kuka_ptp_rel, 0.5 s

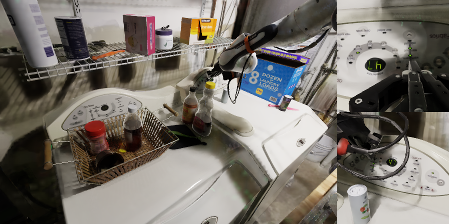R joints -7 37 3 -99 12 171 -17, 805 -63 123, 58 2 -81, -3 100 1, 0. Camera 101 666 501, 71 -45 -55, -51 -86 5

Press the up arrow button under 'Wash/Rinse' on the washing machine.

PTP_REL {A1 0.30, A2 1.41, A3 -0.25, A4 1.73, A5 -0.08, A6 -0.29, A7 0.21}
